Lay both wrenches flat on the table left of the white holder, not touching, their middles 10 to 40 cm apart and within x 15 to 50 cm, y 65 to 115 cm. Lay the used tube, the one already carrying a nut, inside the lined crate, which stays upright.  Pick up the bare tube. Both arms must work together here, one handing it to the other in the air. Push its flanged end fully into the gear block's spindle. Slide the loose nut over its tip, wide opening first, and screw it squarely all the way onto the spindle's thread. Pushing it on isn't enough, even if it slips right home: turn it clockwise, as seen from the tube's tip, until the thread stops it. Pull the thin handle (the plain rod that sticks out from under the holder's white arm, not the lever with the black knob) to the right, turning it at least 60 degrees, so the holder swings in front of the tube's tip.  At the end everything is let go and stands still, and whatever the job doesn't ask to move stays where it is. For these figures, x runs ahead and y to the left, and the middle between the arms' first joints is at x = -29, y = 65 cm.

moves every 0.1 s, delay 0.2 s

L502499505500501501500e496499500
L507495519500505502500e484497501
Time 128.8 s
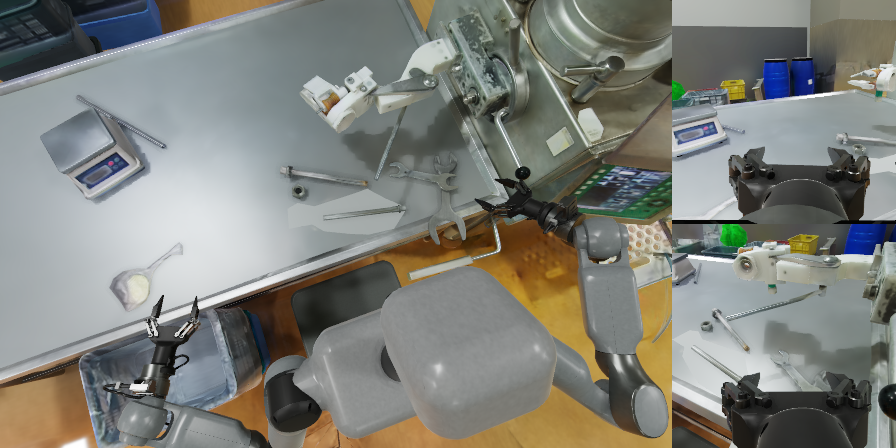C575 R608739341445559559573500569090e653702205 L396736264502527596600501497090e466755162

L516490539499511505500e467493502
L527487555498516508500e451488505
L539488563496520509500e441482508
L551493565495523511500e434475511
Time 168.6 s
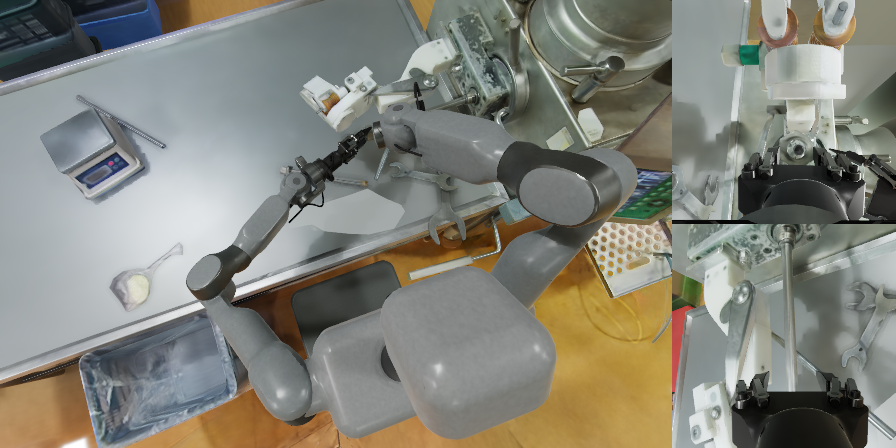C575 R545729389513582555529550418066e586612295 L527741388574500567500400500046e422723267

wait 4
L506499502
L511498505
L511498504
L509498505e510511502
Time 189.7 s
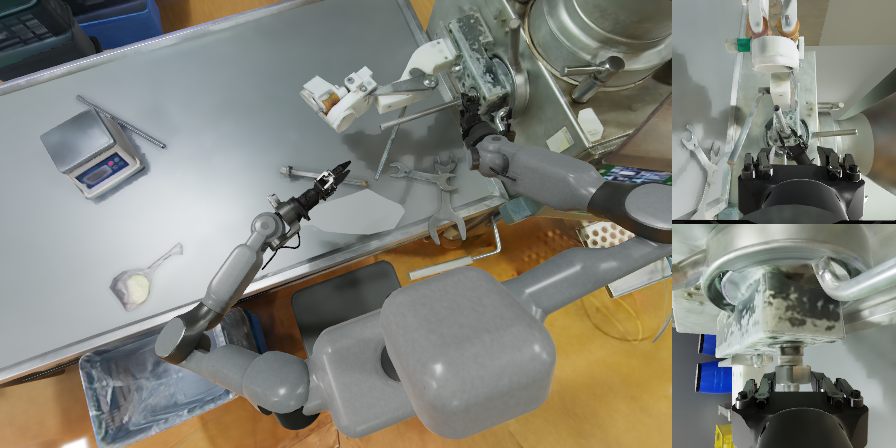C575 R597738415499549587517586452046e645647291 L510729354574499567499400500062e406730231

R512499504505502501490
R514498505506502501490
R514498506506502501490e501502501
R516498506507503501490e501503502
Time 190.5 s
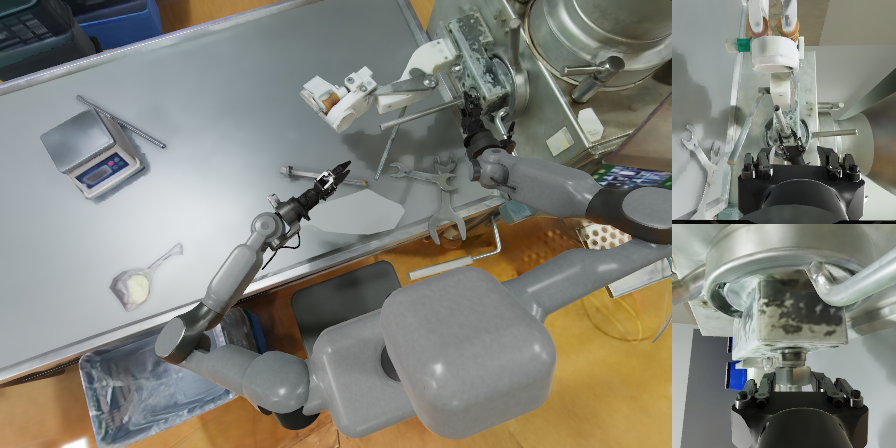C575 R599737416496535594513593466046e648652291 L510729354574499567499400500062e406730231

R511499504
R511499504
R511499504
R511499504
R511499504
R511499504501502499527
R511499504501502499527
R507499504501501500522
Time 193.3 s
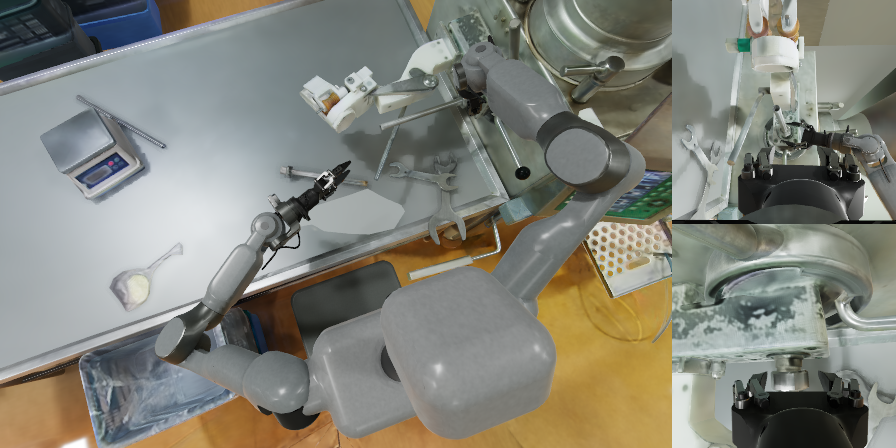C575 R601738414527592529532519407071e605630311 L510729354574499567499400500062e406730231

hold
hold
R500501500500500500460
R500501499500500500460
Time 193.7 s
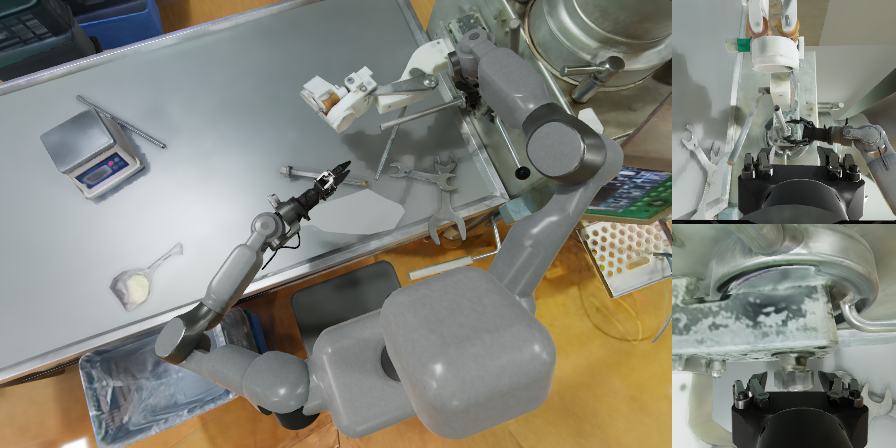C575 R601738416528592527533518407071e601632315 L510729354574499567499400500062e406730231

R500500499500500500466
R500500500500500500475
R500500500500500500475
R500500500500500500475
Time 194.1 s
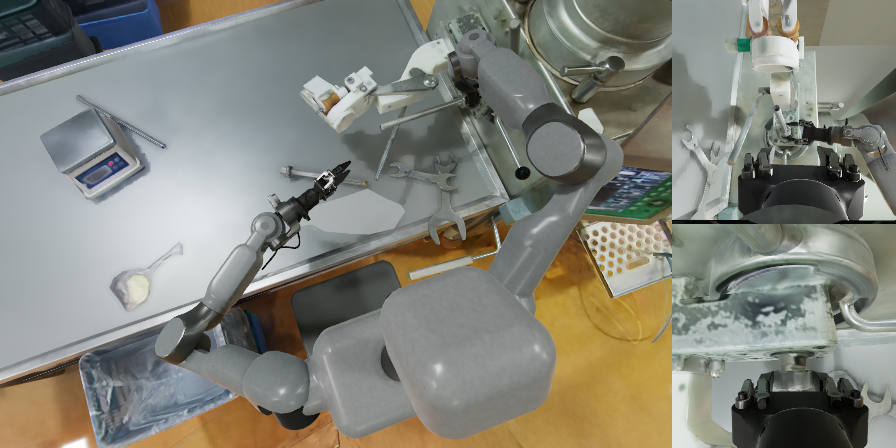C575 R601738415528592527533517407053e602632314 L510729354574499567499400500062e406730231

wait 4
R501500501504500501490
R502500502509500502490
R503500502510500504490
R504499502510499504490
R505499502511500504490
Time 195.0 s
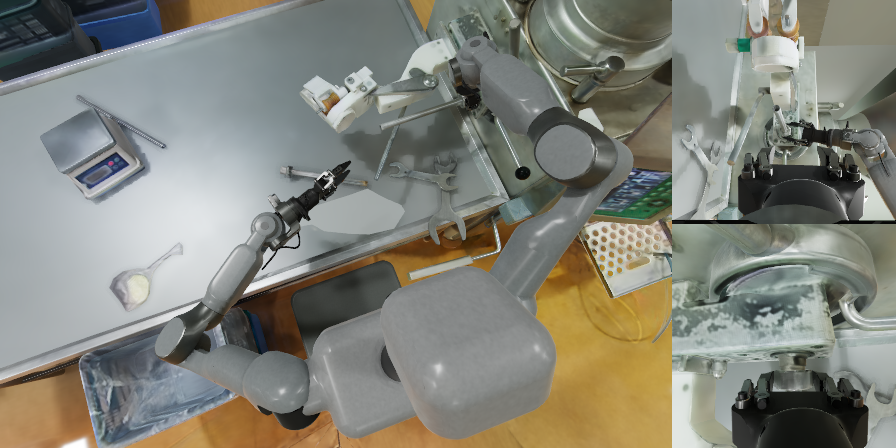C575 R601738415527590534532525409053e605630312 L510729354574499567499400500062e406730231

R504500502511500504490
R504500502510500503490
R504500502510500503490e529507488
R504500502511500504490e531510488
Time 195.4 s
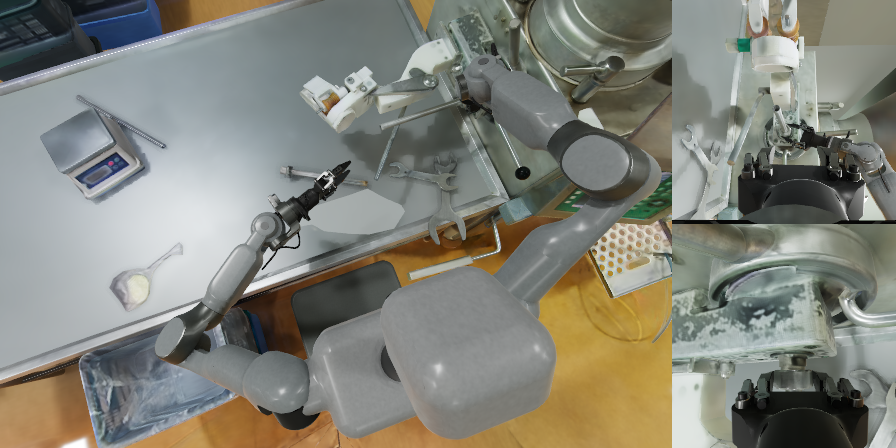C575 R601738416522586546531539413053e613629306 L510729354574499567499400500062e406730231

R502500502511500505490
R502500502510500504490
R502500502510500504490
R503500502510500504490
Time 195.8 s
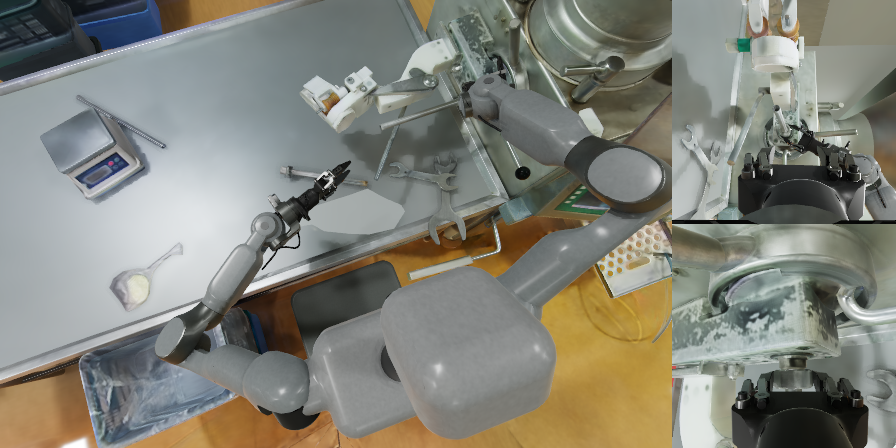C575 R601738416517579560529554421053e624632301 L510729354574499567499400500062e406730231

R502500502510500504490
R502500502511501504490
R502500502511501504490
R502500502510500504490
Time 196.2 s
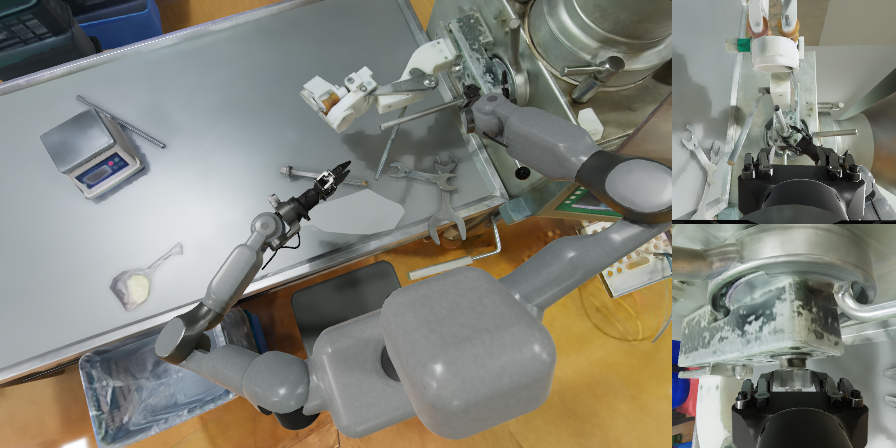C575 R601738416514571569526564428053e631635298 L510729354574499567499400500062e406730231

R502500502510500504490e514511493
R503500502510500504490e512510494
R503500501510500503490
R503500501510500503490
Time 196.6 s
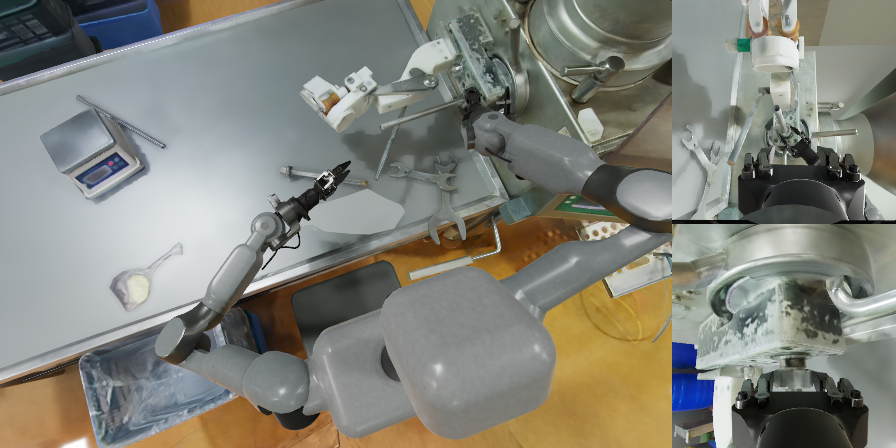C575 R601737417510560579522576439053e639641295 L510729354574499567499400500062e406730231

R502500501510500504490
R502500501510501504490
R503500501510501504490e509514499
R503500501510500504490e506511500
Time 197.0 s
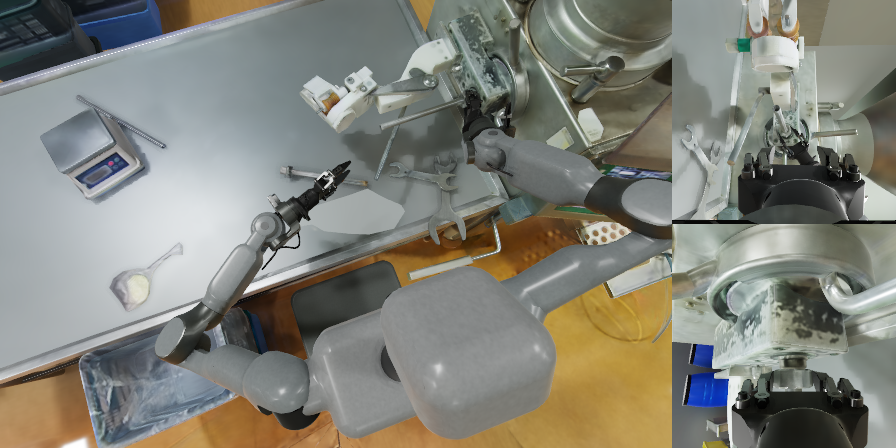C575 R601737417507549587518585451053e644647293 L510729354574499567499400500062e406730231

R503500501510500503490
R503500501510501503490
R503500501510501504490
R503501501506501503490e502508502
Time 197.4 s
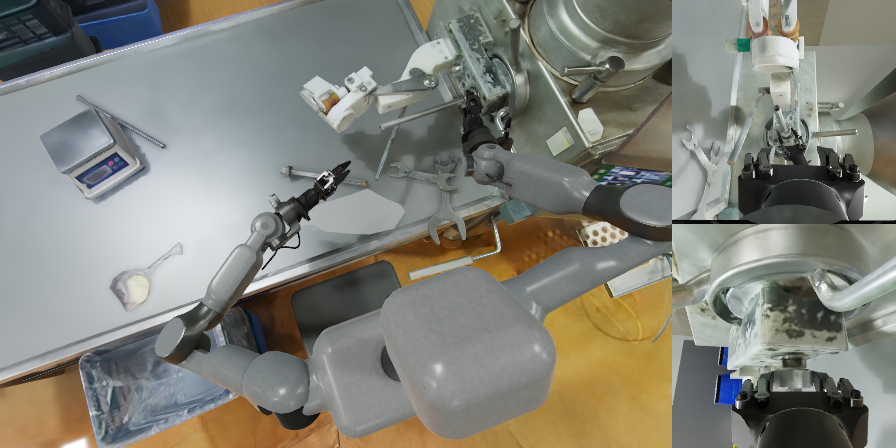C575 R601737417504536593514592464053e648653293 L510729354574499567499400500062e406730231

R503501501e497497503
R503500501
R503500501
R503500501
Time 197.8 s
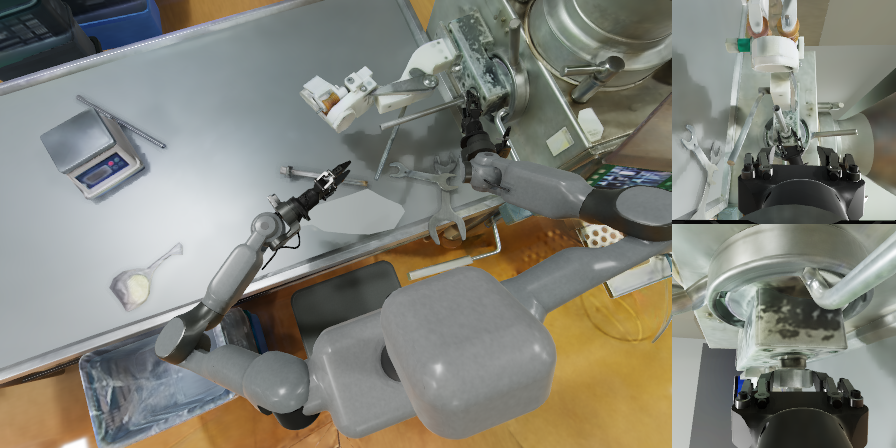C575 R601737417504531595511594469053e649657293 L510729354574499567499400500062e406730231

R503500501
R503500501
R503500501
R503500501500500500520
R503500501500500500520
R502500501500501499517
R498500500500500500506
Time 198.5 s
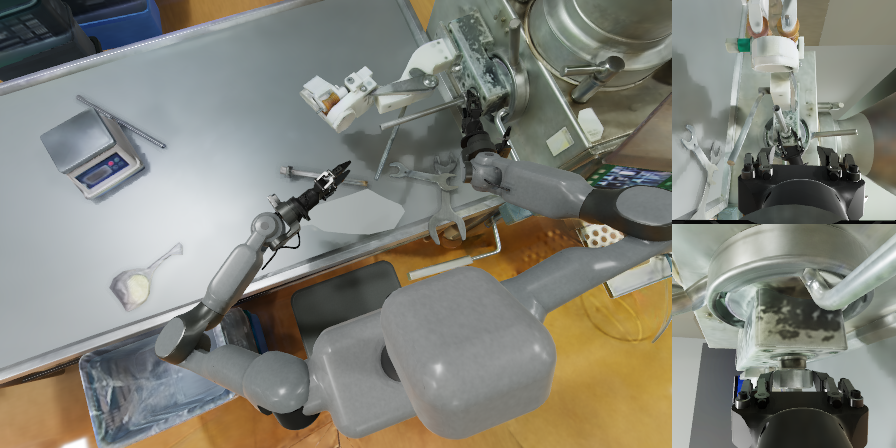C575 R602737417504531595511594469060e649656293 L510729354574499567499400500062e406730231

R498501499
hold
hold
R498501499493500498500
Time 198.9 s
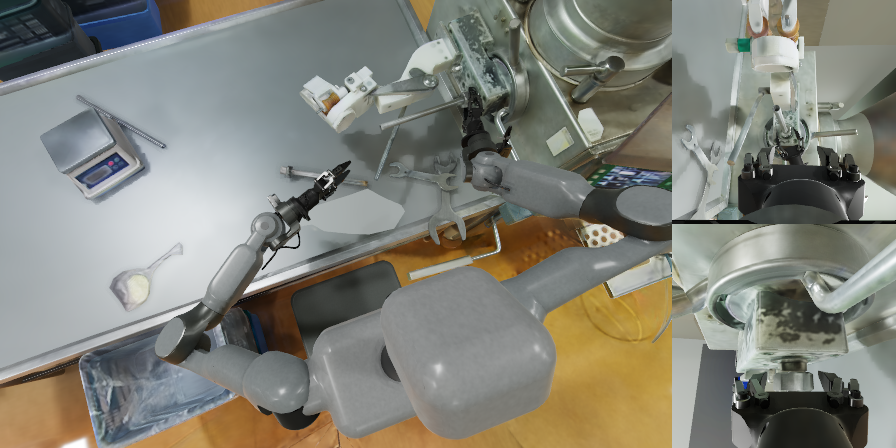C575 R602737417504531595511594469071e648655293 L510729354574499567499400500062e406730231

R498501499486500495500
R497493502485499493500
R498493502485499493500
R498493503486499494500
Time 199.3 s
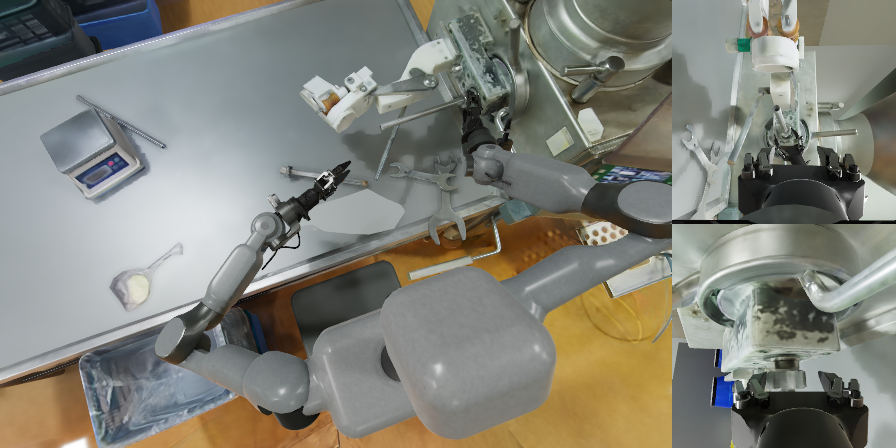C575 R601739416506547588515587453072e643647294 L510729354574499567499400500062e406730231

R499493503486499494500
R500493503485500493500e466470507
R499493503485500493500
R498493504486499494500
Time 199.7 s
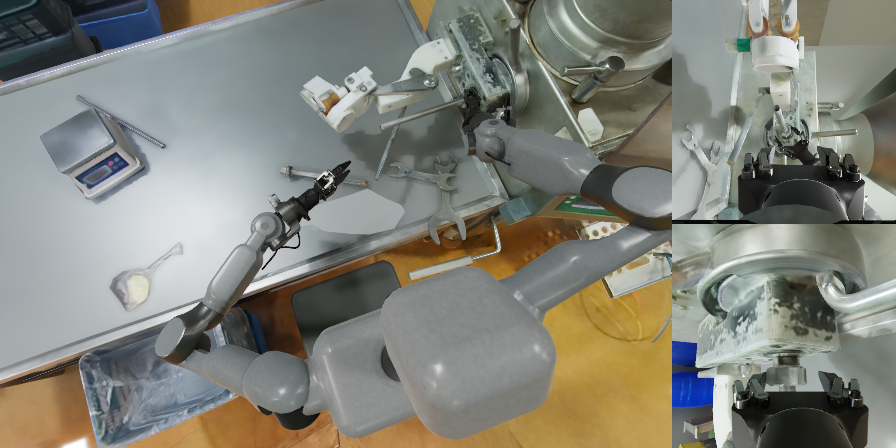C575 R601739415510566575522572434072e632634296 L510729354574499567499400500062e406730231

R499495504486499494500
R501495504492500495500
R500495505e497501504
Re505504500
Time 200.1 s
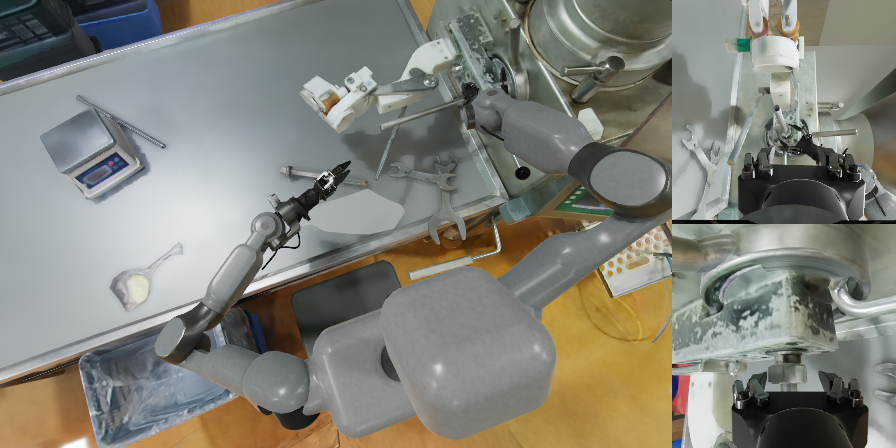C575 R600738416515577562528557423072e622628299 L510729354574499567499400500062e406730231

hold
R501500500500500501460
R501500500500500501460
R502500500500500500465
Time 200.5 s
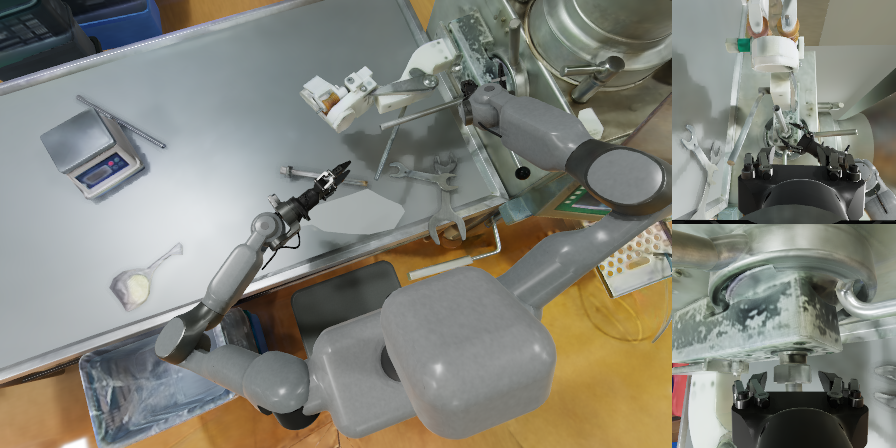C575 R600738416515577562528557423063e621628300 L510729354574499567499400500062e406730231

R501500501500500500477
R501500501500500500477
R501500501500500500477
hold
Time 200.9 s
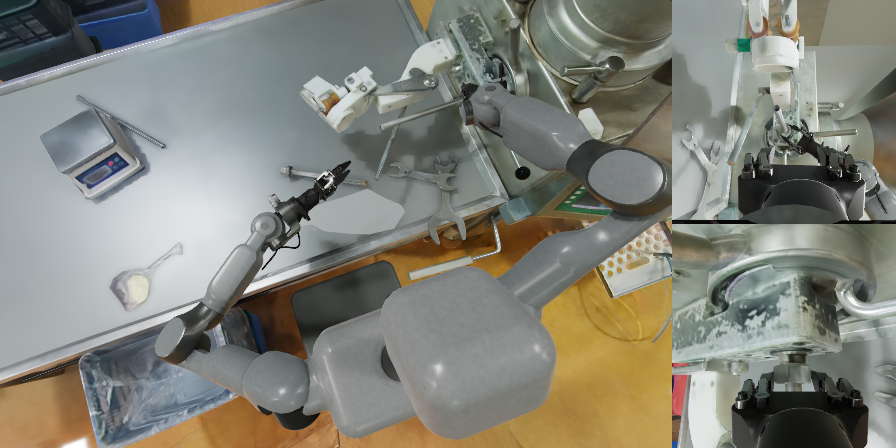C575 R600738416514577562528557422051e623629299 L510729354574499567499400500062e406730231

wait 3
R501499501505500501490
R502499501509500503490
R502499501510500504490
R502499501510500504490
R502499501511500504490e529520491
R502499501511500504490e529522492
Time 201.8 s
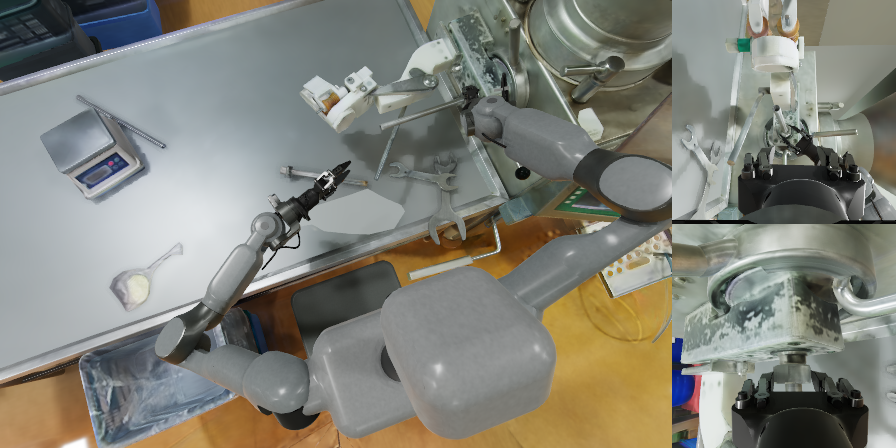C575 R600738416512571570526566429051e628631297 L510729354574499567499400500062e406730231

R502499501510501504490
R502499501510501504490
R502499501511500504490
R502499501511500504490
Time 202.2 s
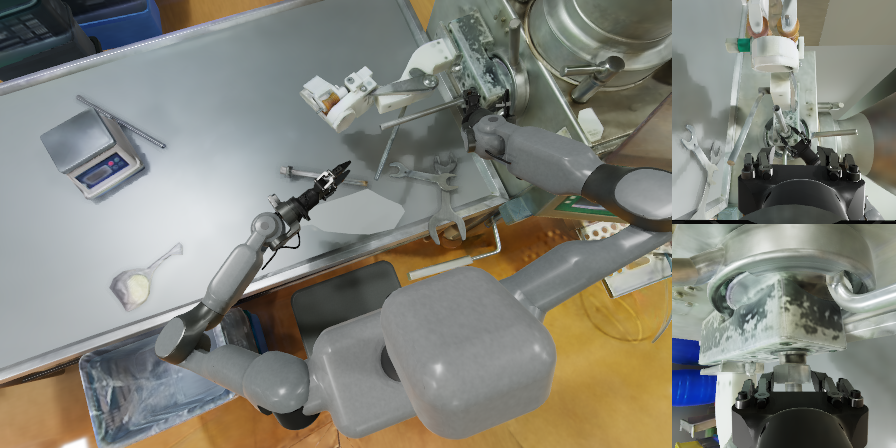C575 R600737416508559581522578441051e638640294 L510729354574499567499400500062e406730231

R503499501510501504490
R503499501510501504490
R502499501510501504490
R502499501510501504490e508515500
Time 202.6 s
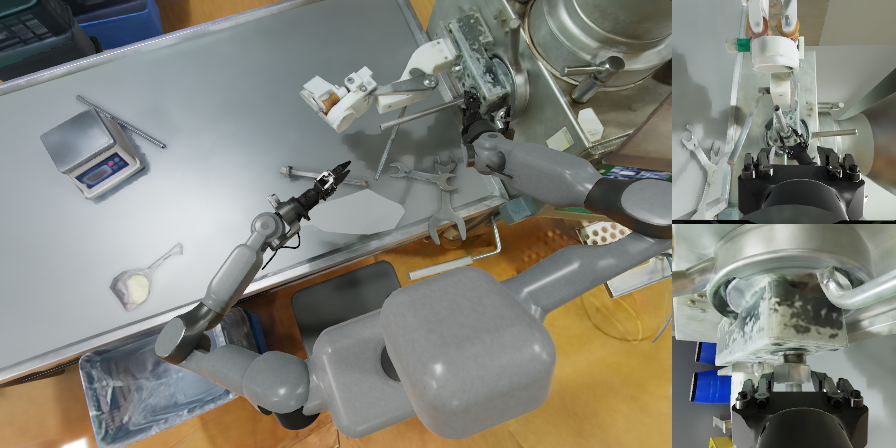C575 R600737416505547588517587453051e645648293 L510729354574499567499400500062e406730231

R503499501511500504490e506513501
R503499501511500503490
R503500501506501502490
R502500500
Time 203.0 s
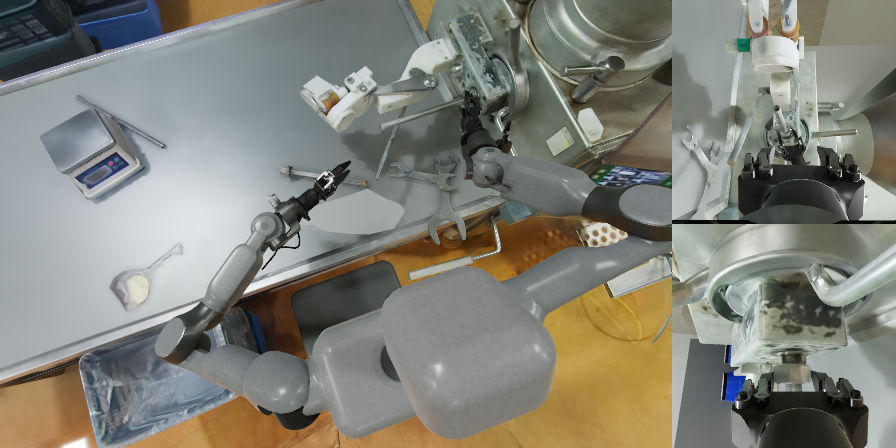C575 R600737417502533594512594467051e648654293 L510729354574499567499400500062e406730231

R502500501
R502500501
R502500501
R502500501
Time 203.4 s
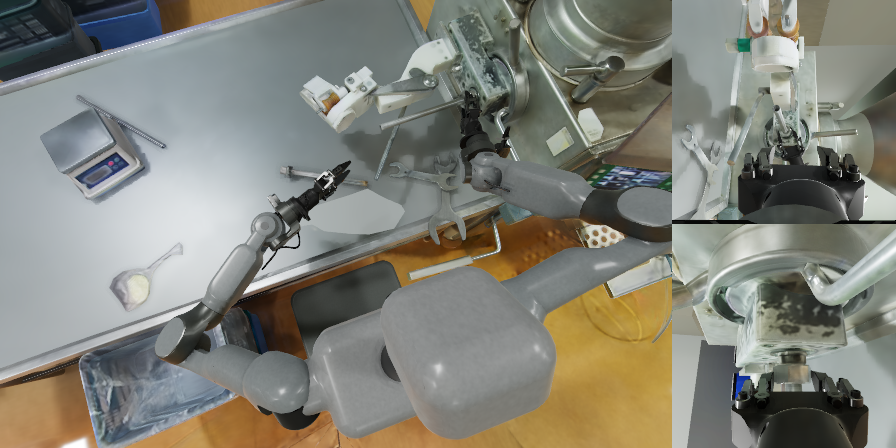C575 R600737417503532595512594468051e649656293 L510729354574499567499400500062e406730231

R502500501
R502500501
R502500501500500500522
R502500501500500500522
R502499500500500500519
R499499499500500500506
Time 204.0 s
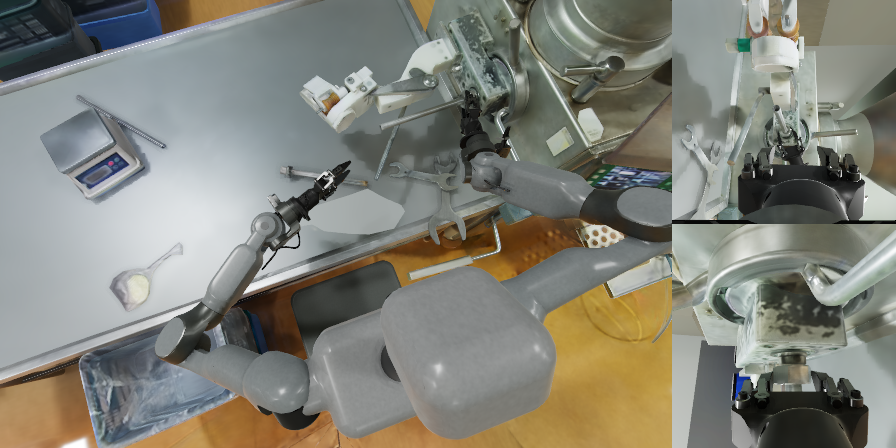C575 R601737417503532595512594468066e649656293 L510729354574499567499400500062e406730231

hold
hold
hold
R499501499493500498500
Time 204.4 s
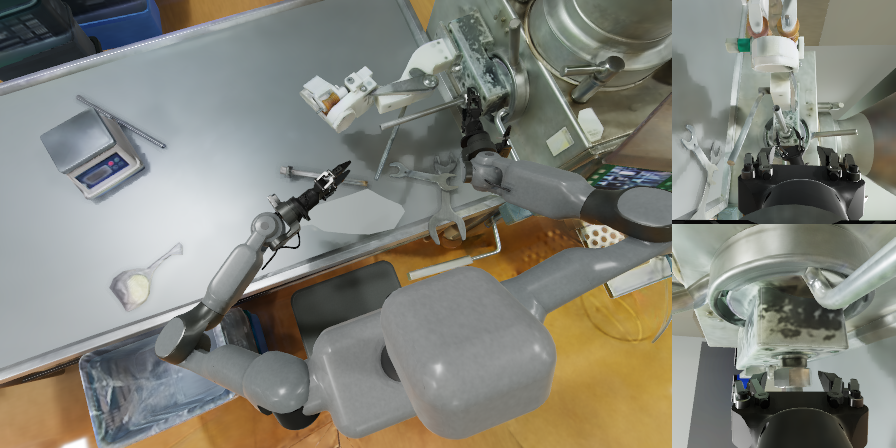C575 R601736417503531595512594468071e649655293 L510729354574499567499400500062e406730231

R500501499486500495500
R500492503485499493500
R501491504485500493500
R501490505485500493500
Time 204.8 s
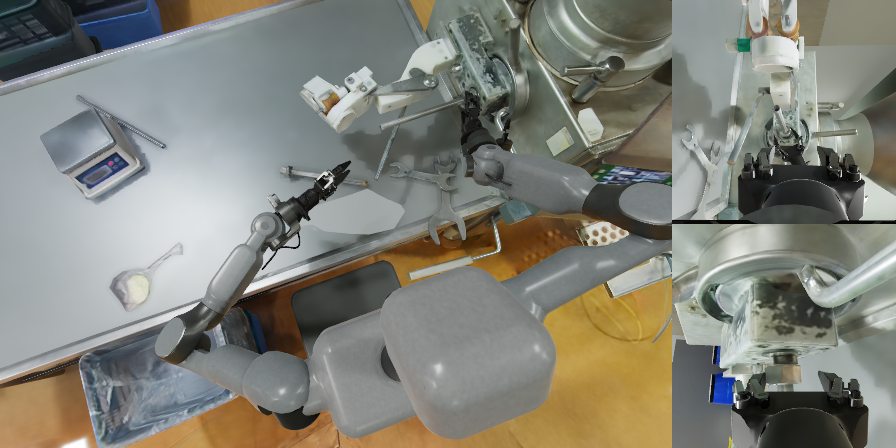C575 R600740415505548588516586452072e643647294 L510729354574499567499400500062e406730231

R499491504485499493500e464464507
R501492504485500492500
R501493504485500492500
R500494505485499492500
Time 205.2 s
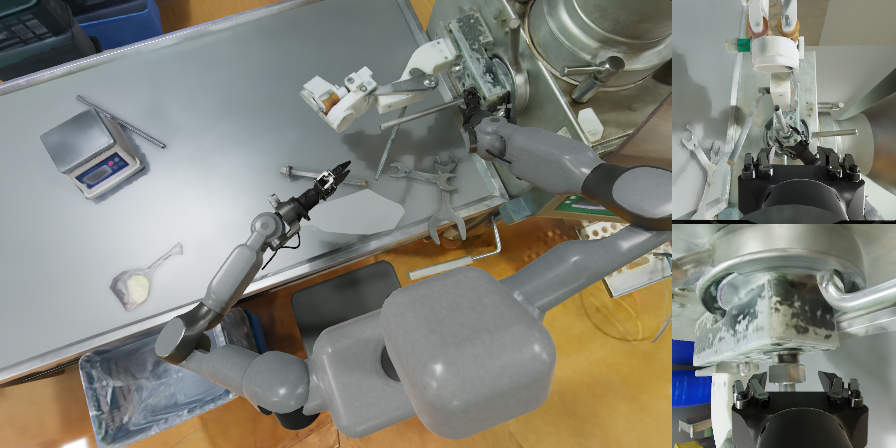C575 R600739415510567573522570432072e631634296 L510729354574499567499400500062e406730231

R501495505485500493500e474492514
R501495504485500493500e476497517
R500496504485500494500
R500496504484500493500
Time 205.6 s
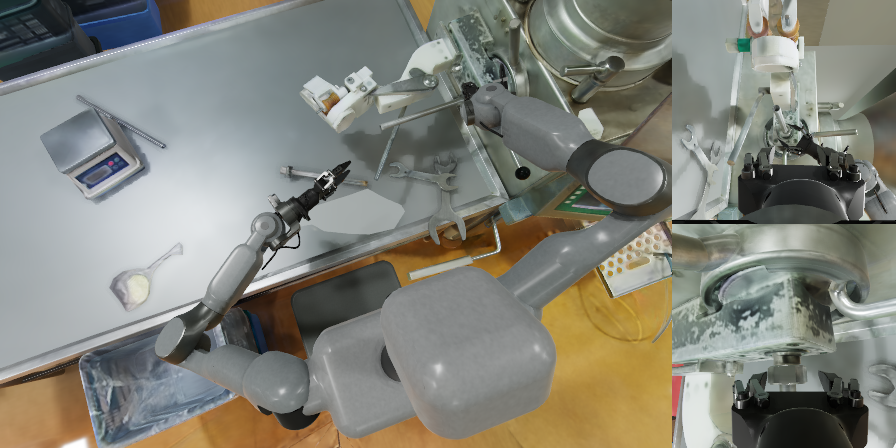C575 R601739414515580558528552419072e619628301 L510729354574499567499400500062e406730231

R500497505484500493500
R500497506485500493500e469511526
R500498504485500493500e471516527
R499499505491500496500
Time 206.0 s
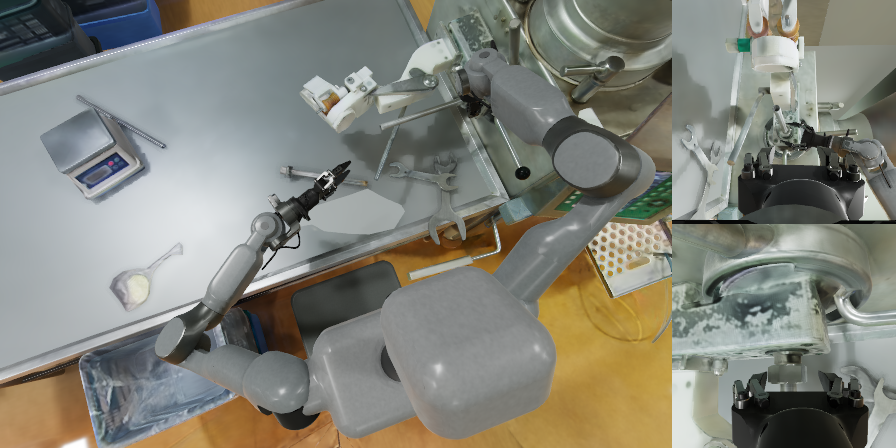C575 R601738414524591534532525409072e607629309 L510729354574499567499400500062e406730231

R499499506
hold
hold
R499500501501500500460
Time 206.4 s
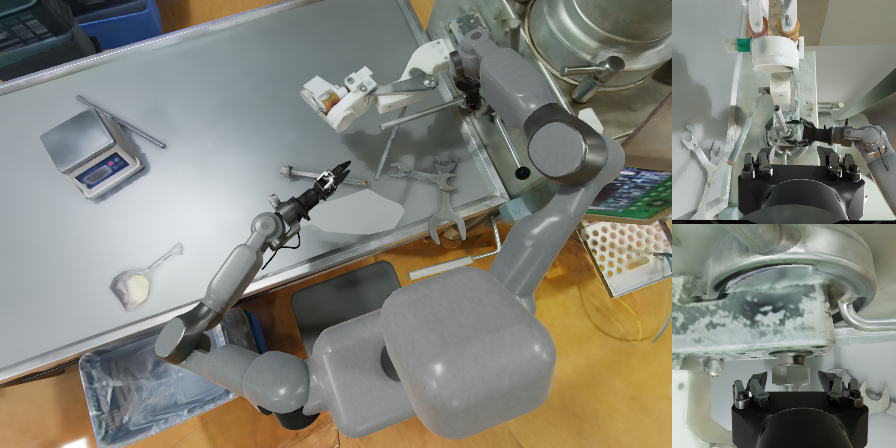C575 R601738415527593526533517407072e602632314 L510729354574499567499400500062e406730231

R499500500501500500460
R499500499500500500465
R500500499500500500477
R500500499500500500477
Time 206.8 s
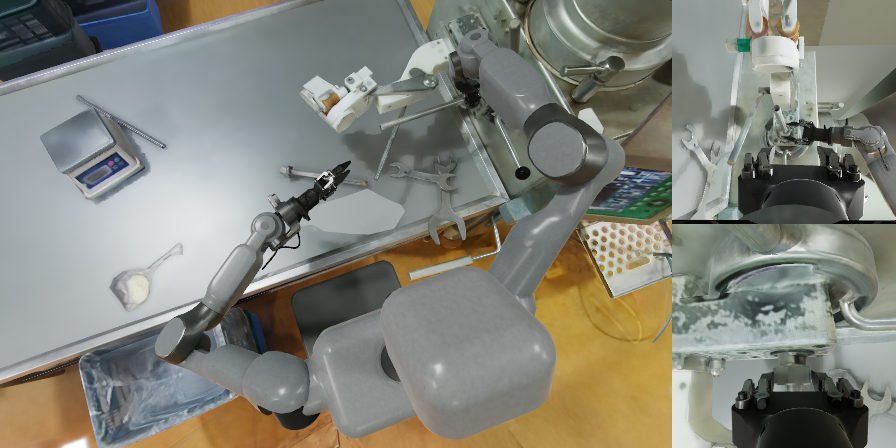C575 R601738415527592527533518407051e602632314 L510729354574499567499400500062e406730231

R500500499500500500477
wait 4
R501500500504500501490
R501500501508500503490
R501500501509500504490
R501500501510500504490
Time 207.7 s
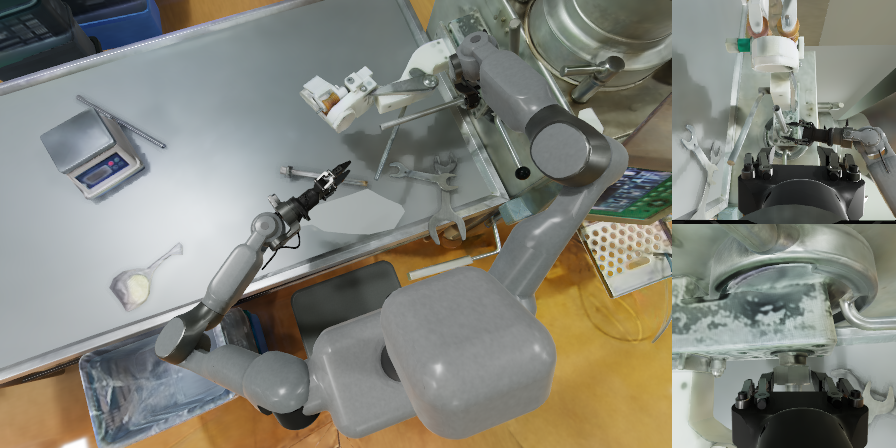C575 R600738415526591532532523408051e604631312 L510729354574499567499400500062e406730231

R501500501510500504490
R500500500500500500490
R500500500500500500490
R500500502
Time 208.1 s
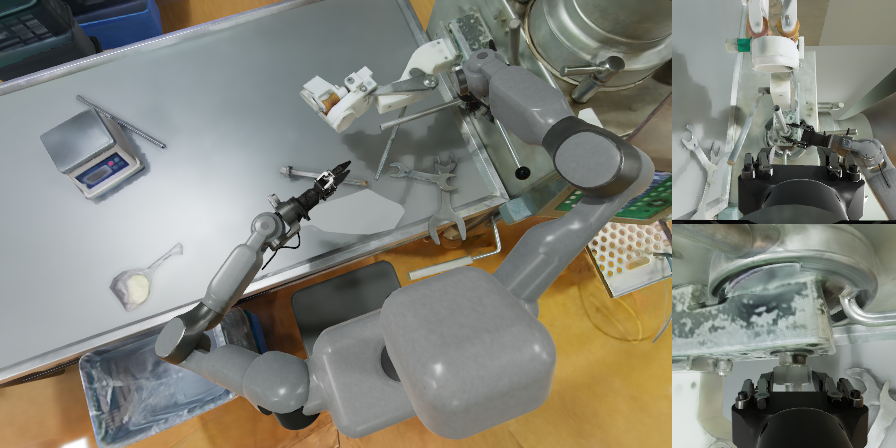C575 R600738415522589540532532411052e610629308 L510729354574499567499400500062e406730231

hold
hold
hold
R500500501503500501490
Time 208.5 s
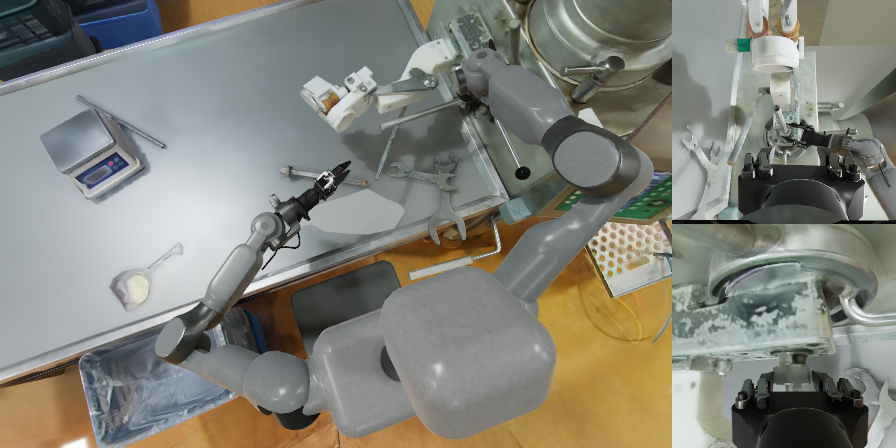C575 R600738416522589541532533411052e610629308 L510729354574499567499400500062e406730231

R500500502506500502490
R500500501507500503490
R500499501508500503490
R500500500500500500490
R500500500500500500490
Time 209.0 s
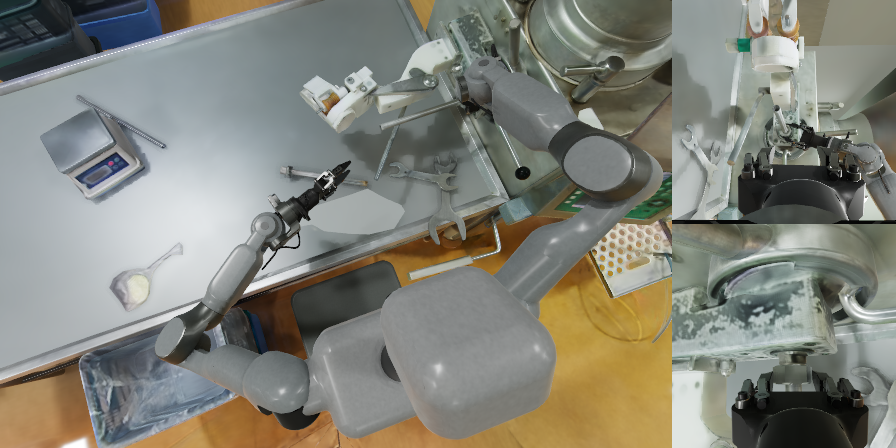C575 R600739416520586547531540414053e613629306 L510729354574499567499400500062e406730231

hold
hold
hold
hold
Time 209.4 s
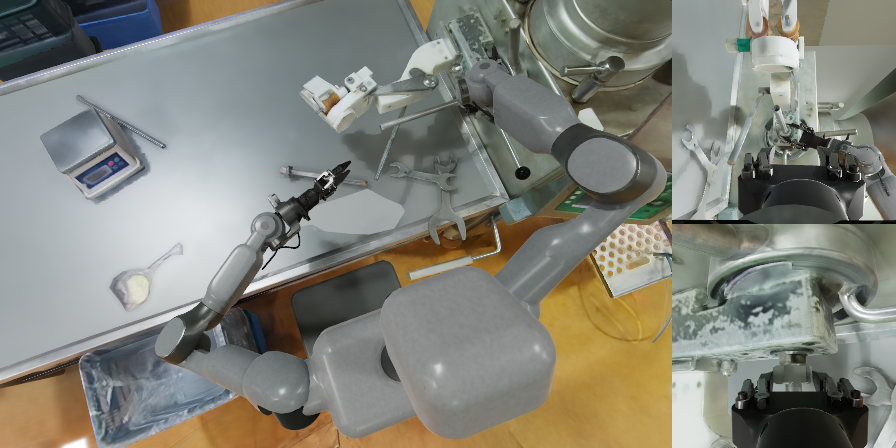C575 R600739416520586548530541414053e614629305 L510729354574499567499400500062e406730231

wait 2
L499501502502500501500e500499501
L497503507505500503500e500498505
L496507513508501507500e500496511
L494512518511502510500e501493516
L492516521514503513500e501491520
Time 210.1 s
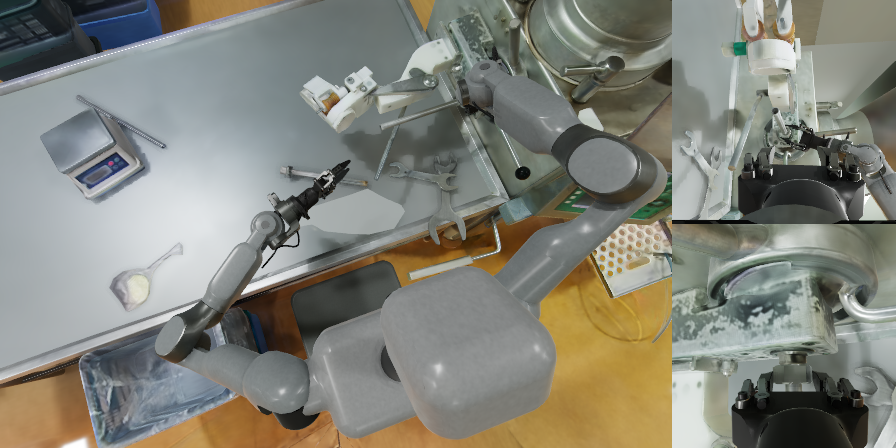C575 R600739416520585548530541414053e614629305 L510730356575498566504400493062e406729233

L491522520516504515500e501488523
L491527518516507518500e501485525
L490535515515509520500e502483527
L486538513513511522500e503481527
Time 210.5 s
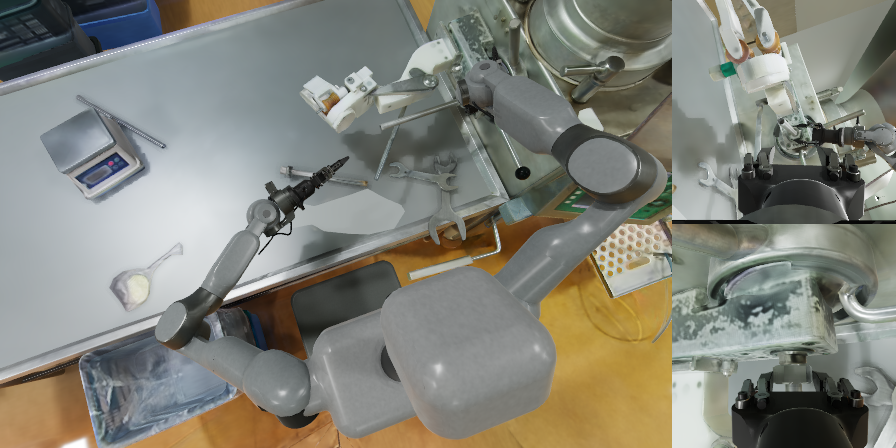C575 R600739416520585548530541414053e614629305 L508737363580500560523408469062e406724242

L482543509510512523500e503480526
L477542507509512522500e503479524
L473542504506512522500e503480522
L470539502503511520500e503481519
